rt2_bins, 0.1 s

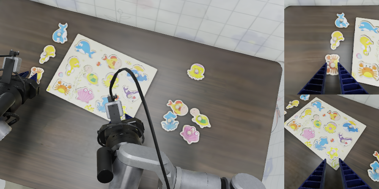R 333 104 88, 58 30 -76, 48 -88 2, 31. L 403 418 45, 71 2 -70, 3 -100 0, 27. Camera 162 -8 1117, 24 6 -97, 25 -97 0

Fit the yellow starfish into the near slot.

1 128 128 128 128 128 128 175 128 128 128 128 128 128 188
